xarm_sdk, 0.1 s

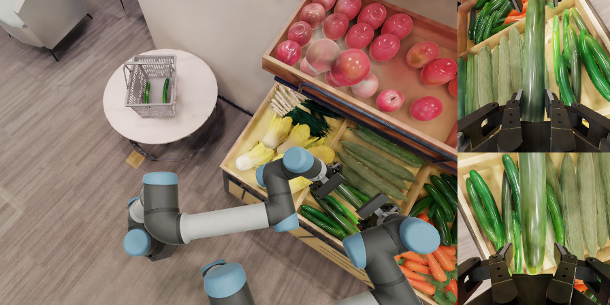R 588 -460 480, 32 -3 -95, 90 -30 32, 54. L 632 -303 480, 34 -59 -73, -81 22 -55, 27. Camera 243 -92 1298, 30 20 -93, 56 -83 0
right.set_servo_cartesian([587.9, -460.0, 480.2, 161.4, -4.1, 73.1])
right.set_gripper_position(542)
left.set_servo_cartesian([632.5, -302.6, 480.1, -142.9, -24.0, -122.1])
left.set_gripper_position(268)

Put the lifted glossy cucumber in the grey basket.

right.set_servo_cartesian([583.6, -457.1, 504.7, 158.5, -2.4, 72.8])
right.set_gripper_position(850)
left.set_gripper_position(0)
